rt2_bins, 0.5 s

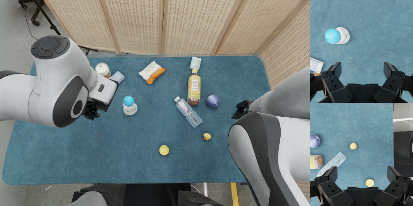R 325 -251 314, -1 0 -100, -100 0 1, 85. L 388 214 266, 2 0 -100, -97 24 -2, 73. Camera 188 1 843, 37 3 -93, 10 -100 1

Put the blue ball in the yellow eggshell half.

0 128 128 128 128 128 128 0 158 107 92 129 129 95 36
